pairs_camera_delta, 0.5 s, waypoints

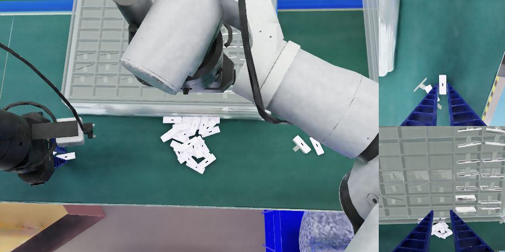R 17 -66 657, 9 5 100, 100 3 -9, 32. L -243 58 733, 29 20 94, 17 95 -26, 17. Camera 715, -8 -25 -97

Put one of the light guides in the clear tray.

R: position x=+1 y=-2 z=-7 rotation rx=+0.0 ry=+0.2 rz=+0.2 grip=+15 | L: position x=+0 y=+0 z=+0 rotation rx=-0.1 ry=+0.0 rz=+0.0 grip=-13
